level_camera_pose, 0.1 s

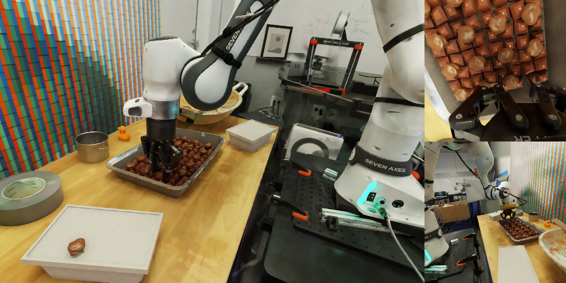R -105 376 549, 0 100 0, 80 0 -59, 37. Camera 417, 5 44 90, 99 -11 0
R474594387500600500580500441037

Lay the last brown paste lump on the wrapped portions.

R474585385500600500579500439036
